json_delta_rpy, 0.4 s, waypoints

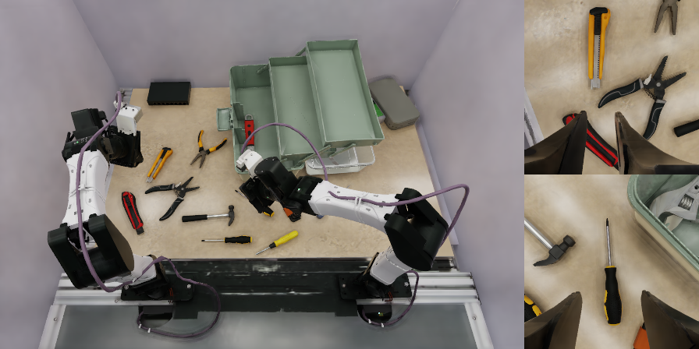R 251 23 117, 49 53 -69, 75 -66 3, 54. L 337 377 184, 61 -17 -77, -27 -96 0, 28. Camera -161 15 972, 48 -1 -88, -1 -100 0

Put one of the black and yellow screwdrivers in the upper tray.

{"right": {"position": {"x": -13.1, "y": -12.0, "z": -29.3}, "rotation": {"roll": -0.4, "pitch": 2.3, "yaw": 5.8}, "grip": 0.60}, "left": {"position": {"x": -0.1, "y": 0.0, "z": 0.0}}}
